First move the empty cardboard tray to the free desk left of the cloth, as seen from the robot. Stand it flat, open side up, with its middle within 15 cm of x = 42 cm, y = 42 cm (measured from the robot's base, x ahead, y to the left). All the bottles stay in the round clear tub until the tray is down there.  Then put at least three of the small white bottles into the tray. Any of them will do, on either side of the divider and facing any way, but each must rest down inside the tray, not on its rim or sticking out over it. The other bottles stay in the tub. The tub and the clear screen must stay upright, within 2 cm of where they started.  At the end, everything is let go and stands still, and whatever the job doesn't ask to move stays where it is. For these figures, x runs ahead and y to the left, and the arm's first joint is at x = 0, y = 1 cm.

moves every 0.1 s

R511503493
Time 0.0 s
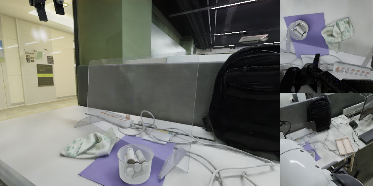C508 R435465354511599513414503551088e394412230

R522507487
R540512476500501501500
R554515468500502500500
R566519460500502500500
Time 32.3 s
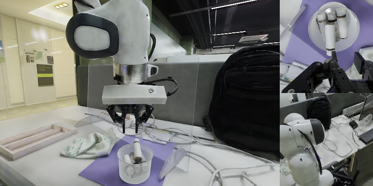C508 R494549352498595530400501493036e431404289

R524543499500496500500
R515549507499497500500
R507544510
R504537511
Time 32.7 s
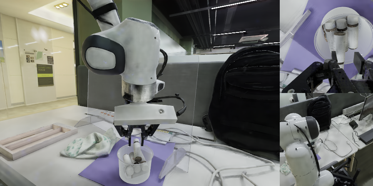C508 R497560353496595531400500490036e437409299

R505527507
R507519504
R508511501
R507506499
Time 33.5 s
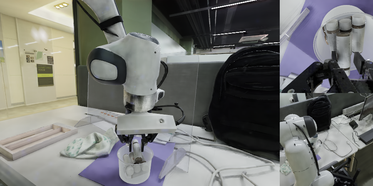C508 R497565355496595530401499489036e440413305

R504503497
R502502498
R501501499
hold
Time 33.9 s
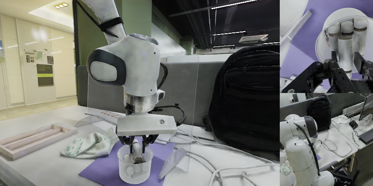C508 R498566354497595530401500490036e441413305

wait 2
R500501501
R500503501
R500503501
R500503500
hold
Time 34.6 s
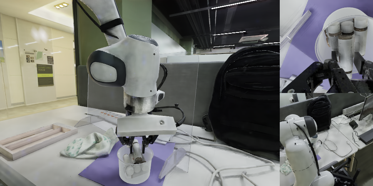C508 R498567355497596530401500490036e441413305

hold
hold
hold
R500500500500500500464
R500500500500500500464
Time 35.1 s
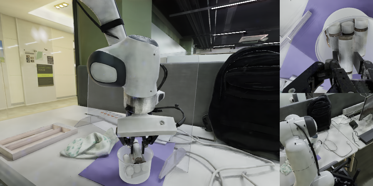C508 R498567355498596530401501490028e441413305

R500500500500500500467
R500500500500500500477
R500500500500500500477
R500500500500500500477
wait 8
R500494500
R500489500
R499477499
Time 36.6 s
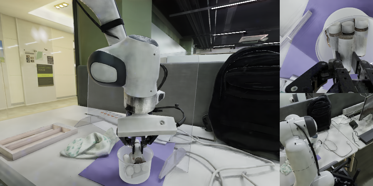C508 R499567355498596529401501490023e441413305

R499465498
R487451499499502501490
R472442500499504502490
R442446506498506503490
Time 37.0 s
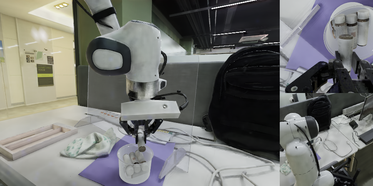C508 R500556356500596528400503491023e437409299

R419453511497508504490
R403466514496510504490
R398477514495512503490
R399486514494513502490
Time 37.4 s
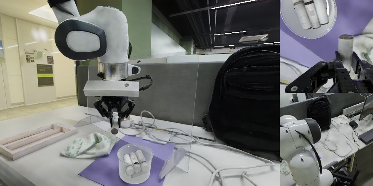C508 R475547364499597524400499499023e426403288

R402492513494514501490
R406494513493516501490
R408496513493517501490
R411496514493517501490
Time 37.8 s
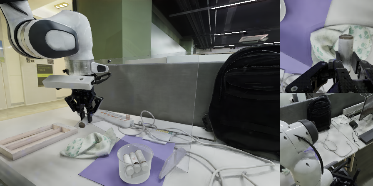C508 R447547372500598517401498513023e419402286

R412497514492517501490
R413497514491517501490
R414498516490517501490
R416503518490516501490
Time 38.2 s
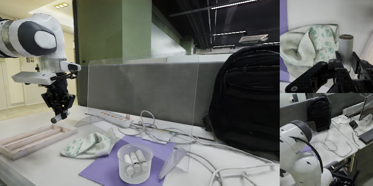C508 R419546378500599512404497527023e415402288

R417509520490515500490
R420523521490514500490
R423534521490514500490
R435551518491512500490
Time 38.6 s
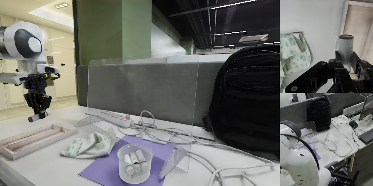C508 R394550385499600506408497538023e413406298

R447564515491510499490
R467570510493507498490
R483572509496505498490
R496563506498504498490
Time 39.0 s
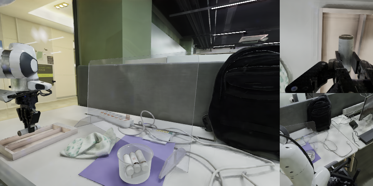C508 R381567388498600501410498544023e411415316

R503553504499503497490
R505537503499502497490
R504525502499501496490
R503513501500501496490
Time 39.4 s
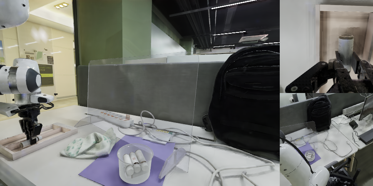C508 R382579389497600499411498545023e411423325

R503506501500501496490
R504502499500501496490
R505501498500501497490
R506501497500501497490
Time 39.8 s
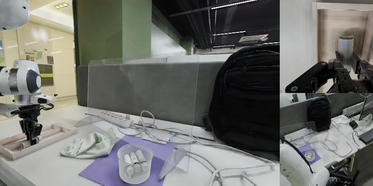C508 R381580389498600499411498545023e410424326

R506501497500501497490
R505501497500501497490
R503501496
R501500496
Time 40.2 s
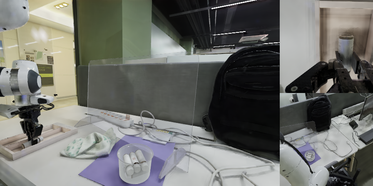C508 R382580389500600500411500546023e410424326

R501499497
R501499497
R502499497
R502499497
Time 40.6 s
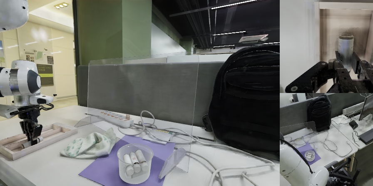C508 R382580389500600500411500546023e409424326

R501499498
R501498499
R501498499
R501498499
R501498500
R501498500
R501498500
R501498500
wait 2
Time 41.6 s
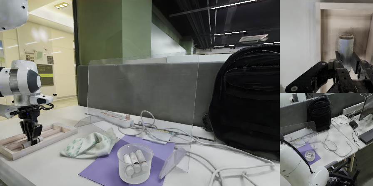C508 R382580389500600500411500546023e409424326

hold
hold
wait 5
R499497500500500500514
R499493500500500500507
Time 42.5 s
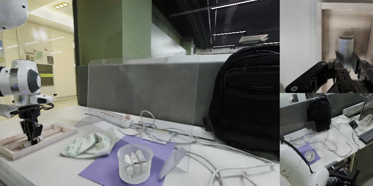C508 R383580389501600500411501546026e409423325

R499483500500500500507
R498474499
R501460498500499500500
R504450496500498501500
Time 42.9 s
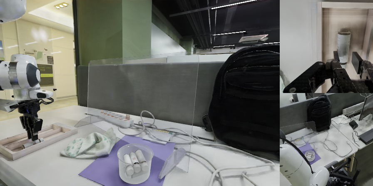C508 R383573389501600500411501545029e410419320

R517441492500495502500
R530436487500493502500
R549442481500489502500
R563450476500487502500
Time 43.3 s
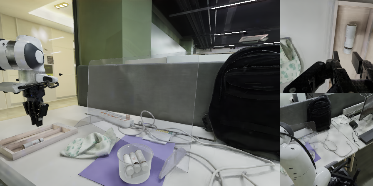C508 R392556387500600499408500539029e414410307

R573464473500485502500
R576476472500484502500
R577487472501482503500
R576493474501481503500
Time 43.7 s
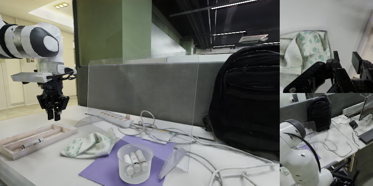C508 R417549379499600498403500523029e417404294

R577497475501481504500
R577498478501480504500
R577498479502480504500
R578498481502480504500
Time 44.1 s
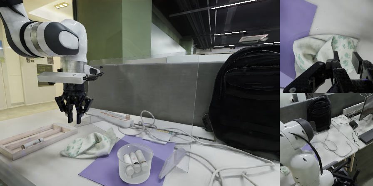C508 R442549371497600498400497504029e421403290

R578498482502480504500
R578498483502481503500
R579498485502482503500
R580499488502482503500
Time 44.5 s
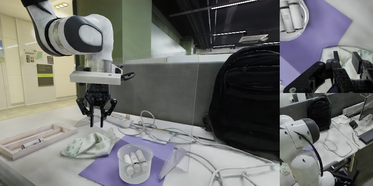C508 R465548362495600497401495485029e426403289

R579501490501484503500
R579504492501485503500
R573506495500488503500
R567508497500490503500
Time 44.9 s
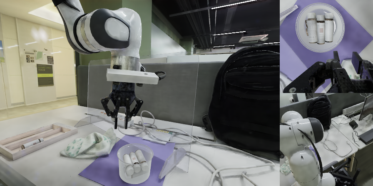C508 R486546355493600497404493472029e432404289

R556508501500492502500
R548508503500494501500
R533508506500496501500
R521507508
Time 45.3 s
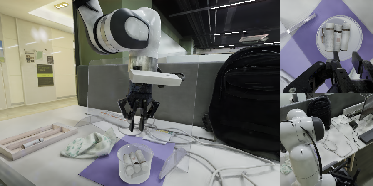C508 R498547353492600497406491468029e437406292

R513506509
R510505509
R509505509
R509505509
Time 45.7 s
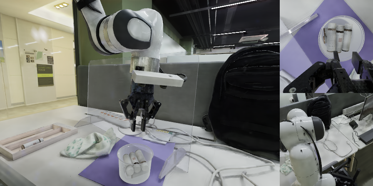C508 R499547353492600497406491467029e438407293

R508505508
R506504506
R503503503
hold
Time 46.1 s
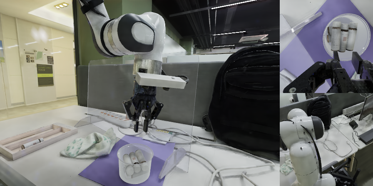C508 R501549355492600497406491466029e440408294

hold
R498498499
R498498500
R498498500
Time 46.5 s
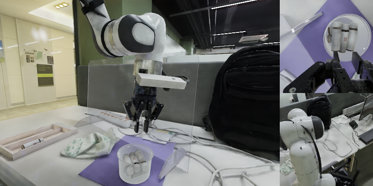C508 R501549355492600496406491466029e440408295

R498498500
R498498499
R498498499
R499498499
R499498499
R500507495
R501516492
R502531489
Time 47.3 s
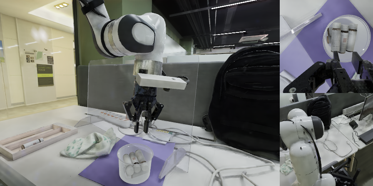C508 R501550354491600496406491466029e441409295

R504545487501501499500
R505552492
R505554495
R505546499
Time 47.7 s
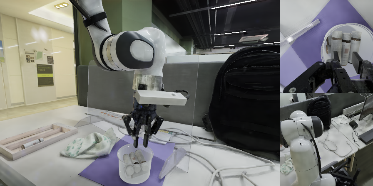C508 R501561351492600495406490467029e445412299

R505537501
R506527503
R506520505
R506514506
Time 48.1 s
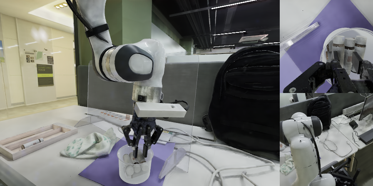C508 R500568350492600495406490467029e448415302

R506511506
R506509506
R506508506
R506508506
R506509506
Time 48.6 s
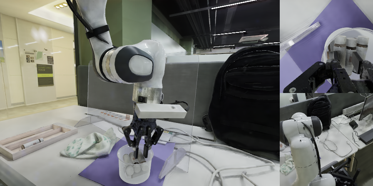C508 R501568350492600496406491467029e449415303

R504508505
R503507504
R501504502
hold
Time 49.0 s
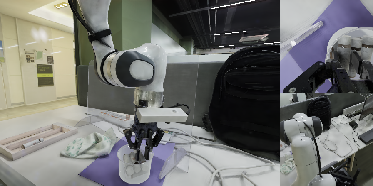C508 R502571351492600497406492467029e451417304

hold
R500497500
R500497500
R500498500
R500498500
R500498499
R500498499
R500498499
R500498499
R500498499500500500470
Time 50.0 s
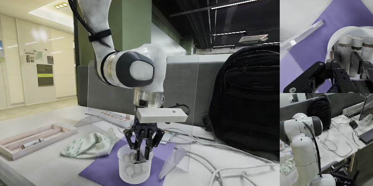C508 R502571351492600497406492467028e451417304

R500498499500500500470
R500498499500500500473
R499499499500500500479
R499499499500500500479
R499499499500500500479
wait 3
R499500499
R498500498
R498500498
R498500498
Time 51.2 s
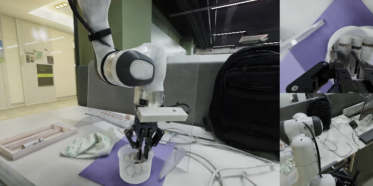C508 R502570351493600497406492467020e451417303

hold
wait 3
R499496500
R499491499
R498480499
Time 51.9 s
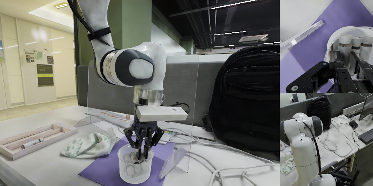C508 R502569351493600498406493467020e450416302

R498470499
R494456500
R491446500499502501490
R473444509498505500490
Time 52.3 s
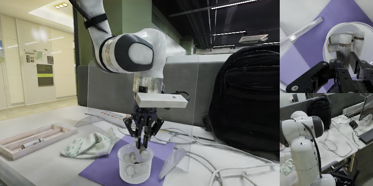C508 R501559352493600499406493467020e444411298

R455447518498508500490
R436460528498511499490
R423472535498513499490
R419484537498516498490
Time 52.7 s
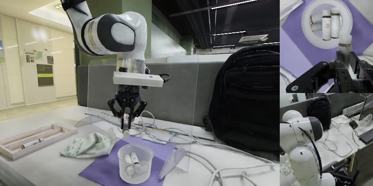C508 R484547361493600500403493476020e433405292

R419491537497518498490
R422496538498520498490
R425498540499521497490
R428499542499521496490
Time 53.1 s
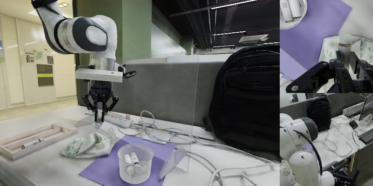C508 R460546372493600499400493493020e426404292

R428499543500522496490
R429499544500522495490
R429499546500522495490
R429501549500521496490
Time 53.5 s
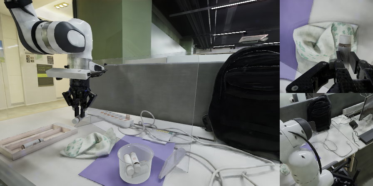C508 R437545382496600499401496514020e421404294

R428503553500521497490
R428510555500520497490
R427517556499519497490
R429529555499518498490
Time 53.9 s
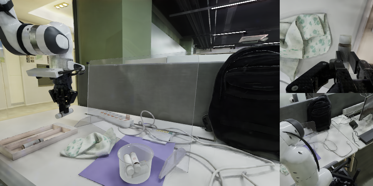C508 R415545394499600501405499531020e418407301

R430538553499517498490
R441552548498514498490
R450563544499511498490
R468568536499508499490
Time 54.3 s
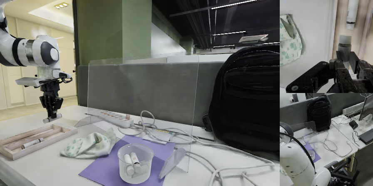C508 R396556403499600499409500542020e415414315

R482570529500505499490
R493561523500504498490
R498551519500503498490
R499537516501502498490
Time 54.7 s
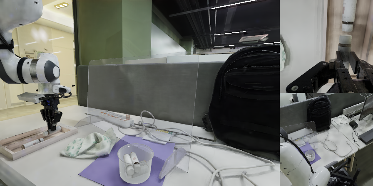C508 R393572406499600498410499544020e415424326

R498527515501502498490
R498518513501502498490
R497513512501502498490
R498510511501502497490
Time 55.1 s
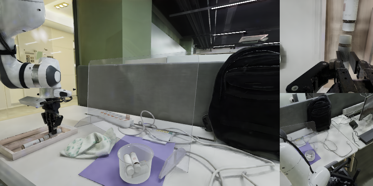C508 R393575407498600498410499544020e415427329

R498509511501501497490
R498509510501501497490
R498509510
R498508508
